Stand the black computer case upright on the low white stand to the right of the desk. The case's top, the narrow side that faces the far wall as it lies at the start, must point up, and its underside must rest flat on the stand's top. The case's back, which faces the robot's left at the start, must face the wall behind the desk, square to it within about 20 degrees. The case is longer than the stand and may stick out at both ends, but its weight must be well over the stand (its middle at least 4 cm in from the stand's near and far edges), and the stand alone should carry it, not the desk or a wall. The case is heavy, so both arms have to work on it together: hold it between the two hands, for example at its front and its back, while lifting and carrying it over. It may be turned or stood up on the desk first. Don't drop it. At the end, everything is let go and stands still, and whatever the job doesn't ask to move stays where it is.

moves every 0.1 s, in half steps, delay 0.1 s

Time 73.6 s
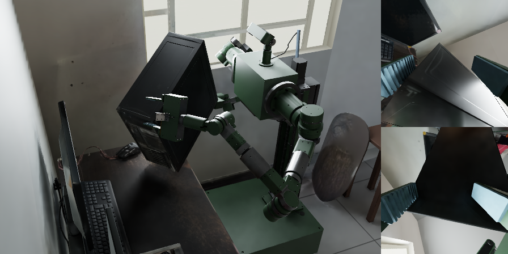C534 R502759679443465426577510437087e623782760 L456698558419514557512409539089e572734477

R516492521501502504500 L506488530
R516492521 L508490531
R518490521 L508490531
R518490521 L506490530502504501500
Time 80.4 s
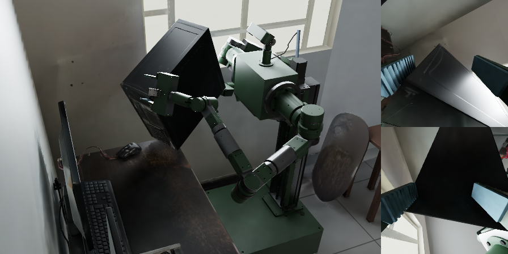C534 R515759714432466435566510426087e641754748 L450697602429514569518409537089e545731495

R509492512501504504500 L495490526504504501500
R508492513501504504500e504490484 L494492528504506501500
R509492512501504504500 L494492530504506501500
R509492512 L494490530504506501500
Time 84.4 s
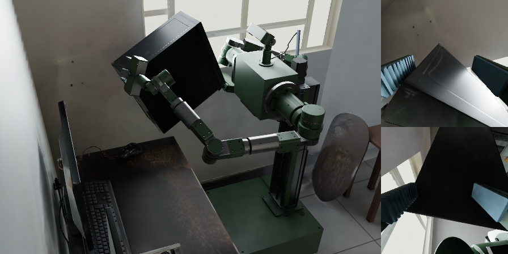C534 R521760736416466458541511409087e644743730 L425699648454513588529409529089e518727539

R501494504501504504500 L491494526
R501494504501506504500 L490494528503504499500
R501494503501506503500e503494499 L491494526503506499500
R501494503503504503500e503492503 L492494527503506499500
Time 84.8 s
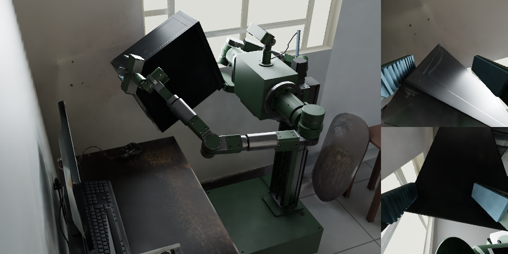C534 R521760737414466461537511408087e644743728 L422699653457513589530409528089e516726546

R501492503 L498494518
R500494500501502504500 L498494516503504499500
R500494500501504504500 L493494519
R502494501 L495494519503504499500
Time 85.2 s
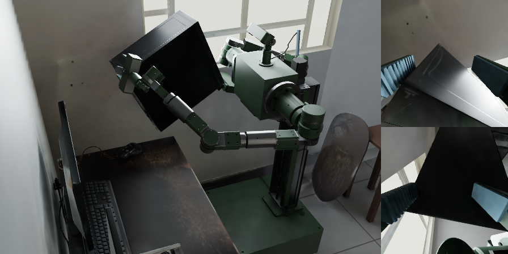C534 R521761738414466463535511407087e644742728 L420699656459513590531409527089e515725551

R503494499 L498494518
R501494498501504503500 L498496518501504498500
R500494500 L498496516
R503494499e502496505 L499494515503504499500
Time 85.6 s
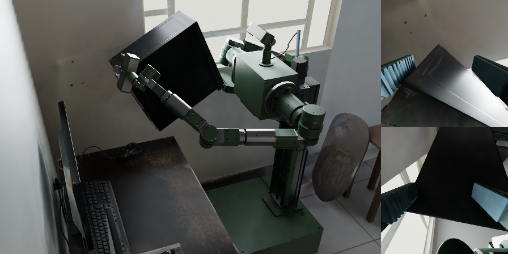C534 R520761738413466465533510406087e644742727 L418700658460513591531409527089e514723556

R503496499 L502498513
R503498499501502504500 L502500513e501488504
R503500499 L502500511e499486502
R503498499 L503500510503504497500
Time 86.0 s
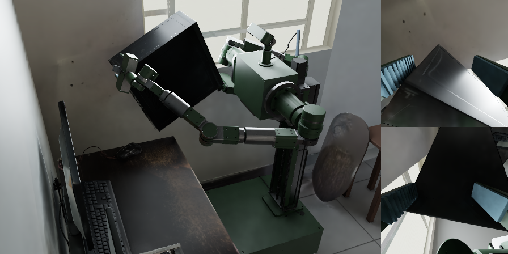C534 R520762739412466466532510406087e644742727 L417700660462513591532409526089e514722558

R503496499 L503500510
R503496497502502505500 L503498510
R503496497 L505498508
R503496499e502496507 L505498508
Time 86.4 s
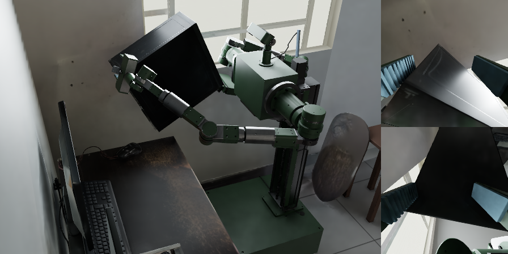C534 R521763739412466467531511406087e644743727 L417701661463512592532408525089e514722559

R503498499e503496510 L505500508
R503496499 L504500506e501490498
R503496499 L504500506e501488496
R503496497 L504498506
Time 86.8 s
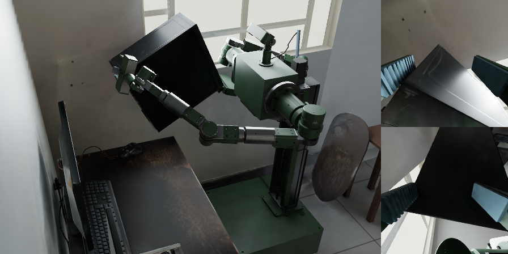C534 R521764739412466467531511406087e644743727 L417703661463512592532408525089e514722559

R503496497 L504498506
R503494497 L504498506
R503496499 L504498506
R503496499 L506498506
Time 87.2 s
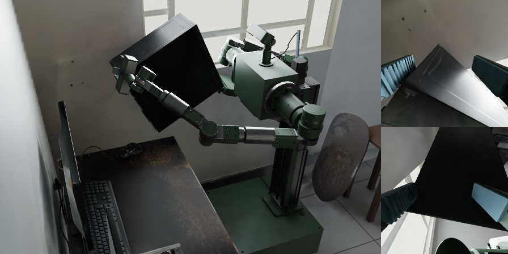C534 R521765739412466467531511406087e644743727 L417703661463512592531408525089e514721559

R503496497 L504500506
R503496497 L504500506
R501494496 L504498506e500488500
R501492496 L504494506e500488500
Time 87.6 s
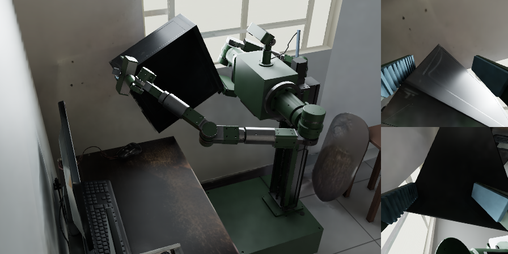C534 R521766739412466467531511405087e644744728 L417704661463512592531408525089e514722559

R503492497 L505494504
R503492499 L505494504
R501492498 L504494506
R501492496 L504494506
R503492497 L504496506
R503492497 L505494504
R503492497 L505494504
R501492496 L504494506
R501492496 L504494506
R503492497 L505494504
R503492499 L507494505
R503490499 L504494506
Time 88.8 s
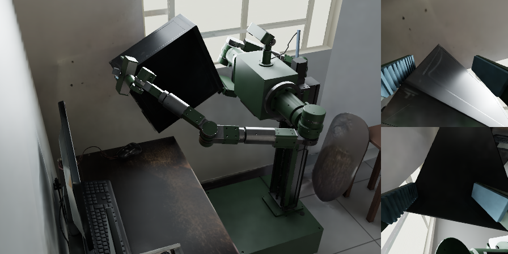C534 R521766739412466467531511405087e643744728 L417704661463512592532408525089e514721558

R501492496 L504496506
R501492496 L504496506
R503490497 L505494504
R503496497 L505498504501502498500
R503500497501502503500 L504502506
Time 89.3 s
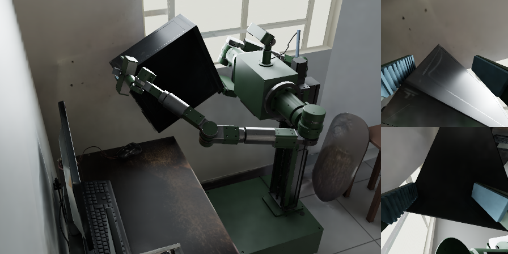C534 R521766739412466467531511406087e643744728 L417704661463512592531408525089e514721558

R503506497 L504508508
R503510499 L505512510
R504514499 L505518508503504499500
R505514498 L505520508
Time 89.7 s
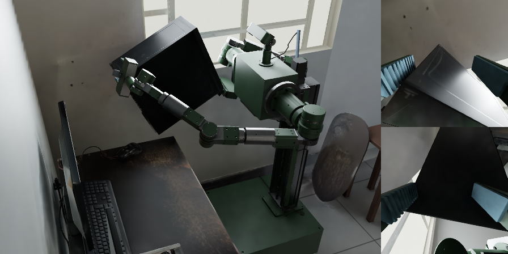C534 R521769739412466468530511405087e643745727 L417707662464512592532408525089e514723559

R505516498 L505520508
R505516498 L505520508
R505516498 L505522508
R506516496502502505500 L506522506e500506494
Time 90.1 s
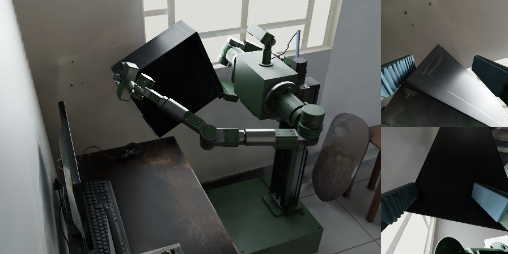C534 R522775739411466468530510405087e642748728 L417713663464512593532408524089e514726559

R506516496 L508520507e501506492
R508516496 L509520505
R507516498 L508520507
R507516498 L506522506501504498500
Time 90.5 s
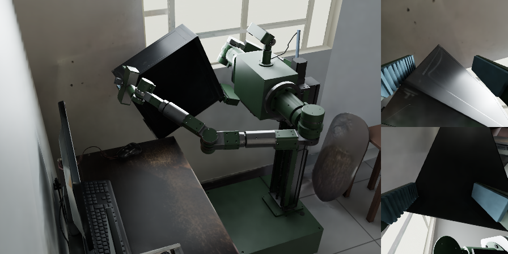C534 R523780739411466469529511405087e641751728 L418718663464512593532408524089e515729557

R507516498 L508520507
R508518496 L508520507
R508516496501502503500 L510520508
R510516497 L511520506
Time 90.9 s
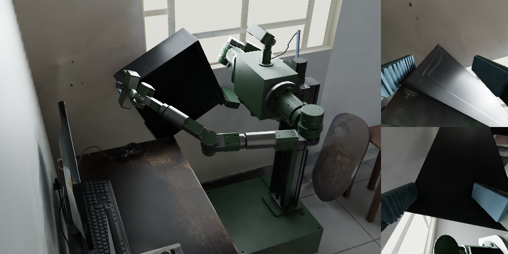C534 R524785739411466469529510405087e640754728 L418723664465512593532408524089e515732558

R509516499 L511520506
R507516498 L508520507
R507516498503500503500 L508522507
R509516499504502501500 L510520508
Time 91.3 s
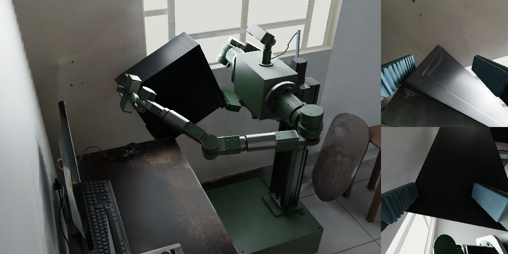C534 R526790739411467470528510405087e640756728 L419728664465512593532408524089e516736556

R509516499e495510490 L511520506
R509516499 L511520506
R509516499502500501500 L510520508e502506494
R509516499 L510520508502502501500e501504496
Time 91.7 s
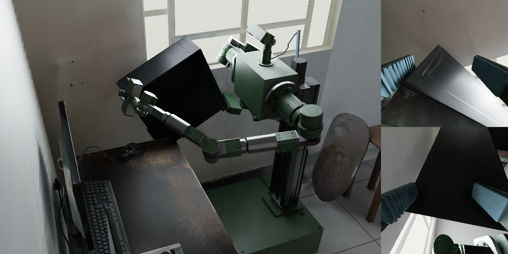C534 R527796739410468470528511405087e639758727 L421734665465513593532408524089e517740556

R509516499502500501500 L511520506
R509516499 L510520508
R509516499504500501500 L510520508
R507516498504500499500 L511520506
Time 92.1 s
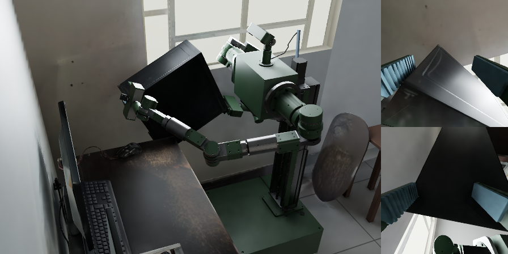C534 R529801739409470470528510405087e638760728 L422739666466512593533409524089e517742555

R507514498 L511520506501502498500
R507516498502502501500e495510492 L508520507
R509516499503502499500e495508490 L508520507
R507516498 L510520508
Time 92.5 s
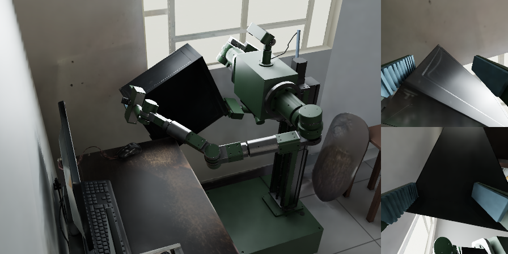C534 R531806740408473470528510404087e637761728 L423744666466513593532408524089e518745554

R506516500504500501500 L510520508
R506516500504500499500 L509520505
R507516498504500499500 L509522505
R505516498503500499500 L509520505
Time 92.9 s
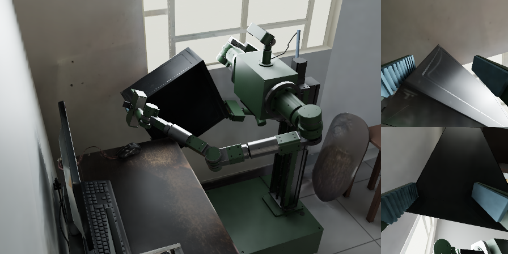C534 R532811740407477471527511404087e637762728 L424750666466513593532408524089e519749554

R504516499503500499500 L508520507
R504516499504500499500 L506522506
R503518499505500498500 L506522506
R503516497 L508518507
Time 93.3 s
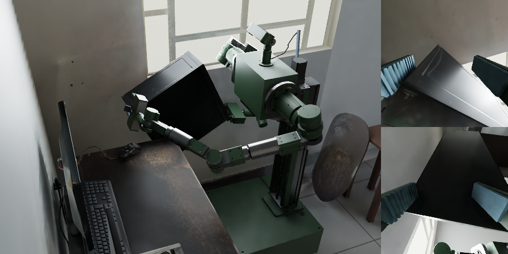C534 R533817740406481471528510404087e636764728 L425755667466513593532408524089e520752555

R505516498504500499500 L509518505
R504516499504500499500 L509518505
R503518499504500499500 L510518508
R503518499504500499500 L510518508
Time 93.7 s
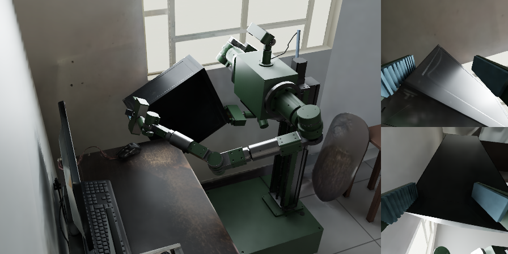C534 R534822741406485471528510404087e636765729 L426760667466513593532409524089e521756555

R503516499 L508518507502502501500
R503516497502500501500 L508518507
R503516497503500499500 L510516508e502502501
R503516499 L510516508e501500498
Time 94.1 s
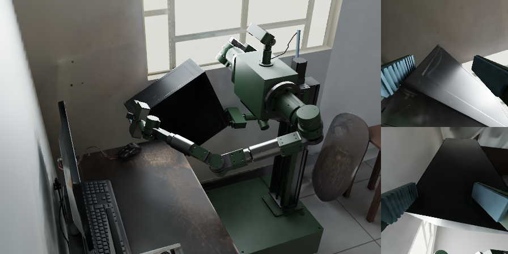C534 R535828741405488471528510404087e635767730 L427765667466512593533409524089e522759556

R503516499504500499500 L510516508500502500500
R503516499 L510514508
R503516499504500501500 L510514508
R503516499504500499500 L512514509
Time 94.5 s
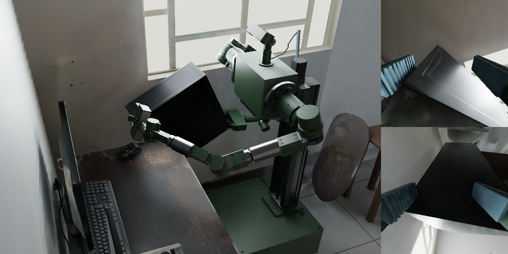C534 R535833741405491471528510404087e634768730 L428769668466513593534409525089e523760556

R503514497 L510512508499502502500
R503512497504498501500 L510512508
L508504507
R501502498503500503500e495506492 L508502507
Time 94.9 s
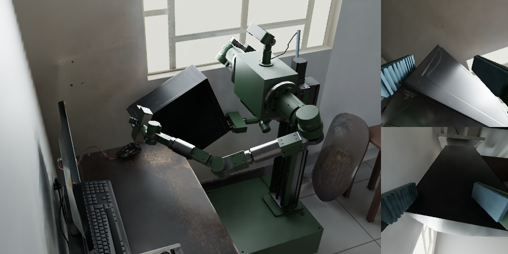C534 R536838742404494471528510405087e633770731 L429773668466513593535410525089e524762556

R501506498e493508491 L508504507
R501500498503500503500 L508502507
R501498498502498501500 L508502507
R501502498 L508504507
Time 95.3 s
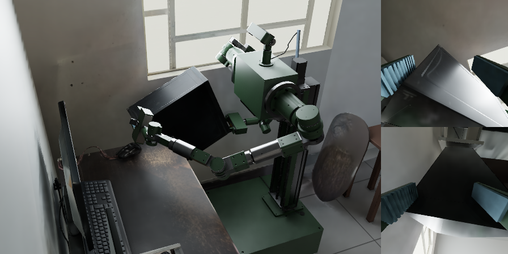C534 R536840742404496472528510405087e632771731 L429775669466513593535410525089e524763556

R501500496 L508502507502500501500
R499498496 L508500507
R501500498503500503500 L509502505
R501500498 L509502505
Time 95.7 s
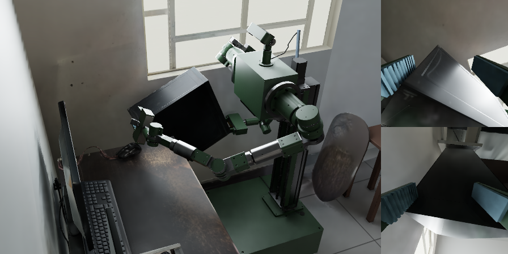C534 R537842742404497472528509404087e632772731 L430775669466512593536410525089e525764556

R501500496504500501500 L510500508500502500500
R501502496 L508500507
R501502498 L509500505
R499498497506498502500 L509500505500502500500
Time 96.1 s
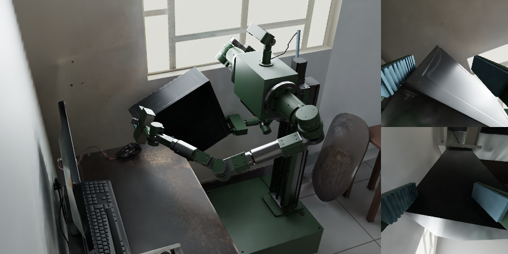C534 R537844742404498472528509404087e632772731 L431775670466512593537410525088e525764556

R499498497504498501500 L505502504
R501498498 L503502503
R501498496501500503500 L505502504e498494495
R501498496 L506502502499500502500e496492494
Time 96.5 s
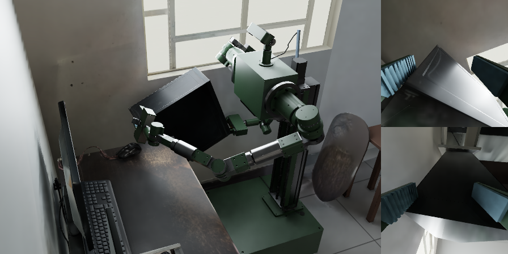C534 R537844743404499472528508404087e631773732 L432774671466511593537410524087e525764556

R499498497501498503500 L504502501
R499496497 L502502501
R501496498
R501498498499500502500 L502504501
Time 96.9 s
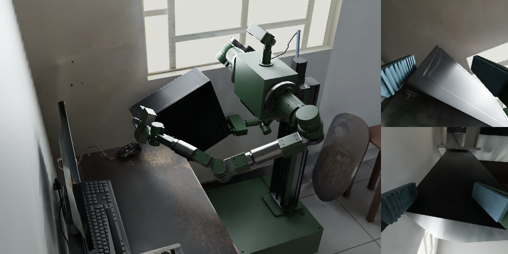C534 R537845743404499472528507404087e631773732 L432774671466511593537411524086e525764555

R501500498
hold
R499498497 L500502500
R501498498499498502500 L500502500
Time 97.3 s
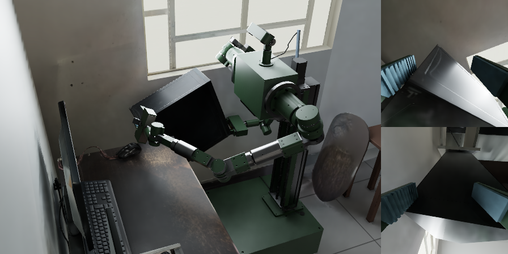C534 R538846742404499472528507404087e631773732 L433775671467511594537410524086e525764555

R501498498 L502502501499500502514
R500498500
hold
R499496497
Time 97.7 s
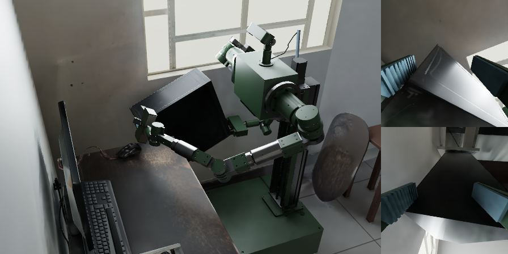C534 R538846742404499471529506404087e631774733 L433775671467511594538411524086e525764555

R499496497
R499496497
R499494497
R501494498
R501496498
R499496497
R501496498
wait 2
R498502499 L502498490
R496506499500502500500 L500494477
R496508499 L501494475
R496508499 L503492474
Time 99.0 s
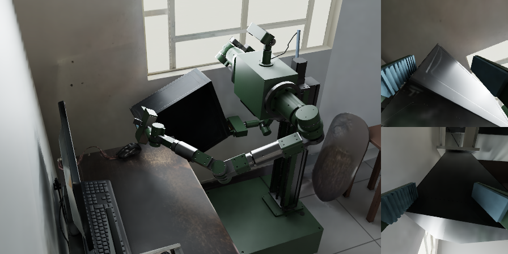C534 R537847742404498471529506404087e630775733 L434775669467511594538411524086e526764553

R496510499 L505490474
R496510499 L506490472
R496510499 L508490473
R496508499 L506490472
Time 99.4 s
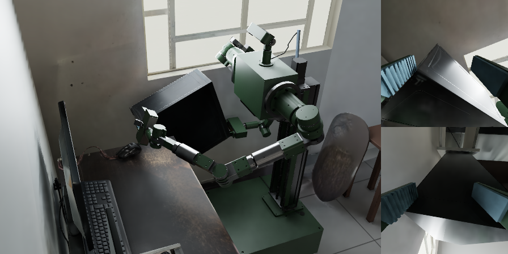C534 R537848741404498472528506404087e629776732 L436773664468511594537410523086e527764547

R498506499 L502494482
R496508499498502499500 L506492483
R493510495e492510487 L511488481
R491510495 L511488476
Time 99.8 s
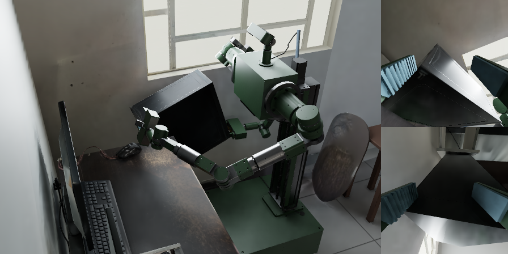C534 R536850741404498472528506404087e628777732 L438771660468511594537410523086e528764542

R493512495 L513488477
R492512497 L513488477
R494508498 L509492482
R492506497 L510492484
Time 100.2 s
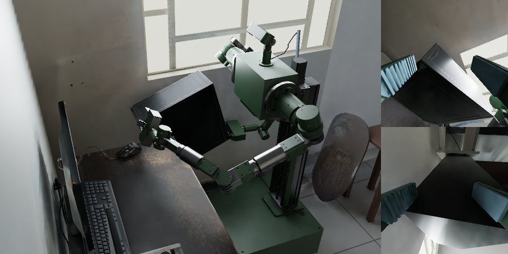C534 R535852740404498472528506404087e627779731 L440768656468511594537410523086e529762536

R493508495498502499500 L514488484
R491510495 L514486479
R491510497 L514486479
R491510497 L516486480
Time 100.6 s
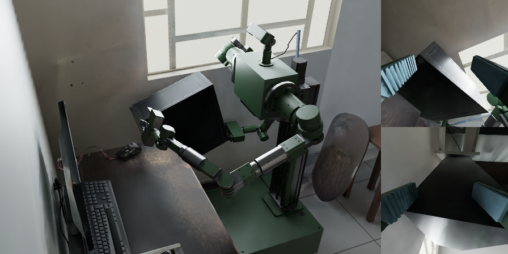C534 R533854739404498473527505404087e626781730 L444766653468511594537410523086e530761531

R494506498499502497500 L511492487
R492506497 L511490487
R493508495 L516488485
R491510495 L517486483
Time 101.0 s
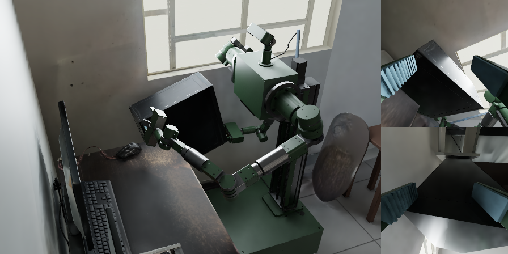C534 R532855738404498473527505404087e625782730 L447763650468511594537410523086e532760526

R491508495 L517486483
R489508496500502500500 L519486483
R492506497 L511490487
R493506495 L512490490
